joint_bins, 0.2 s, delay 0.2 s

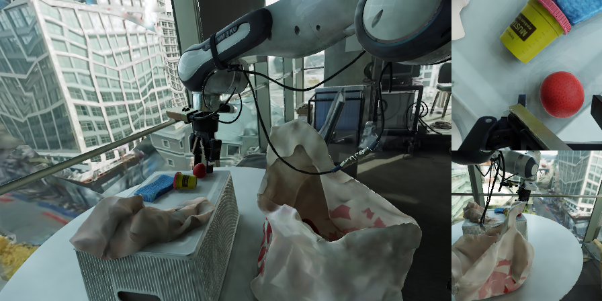R joints 1 53 8 -56 7 110 93, 773 133 183, -2 24 -97, 100 0 -2, 68. Camera 168 424 470, 80 -50 -34, -56 -82 -11

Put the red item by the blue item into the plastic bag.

128 128 128 128 128 128 128 197
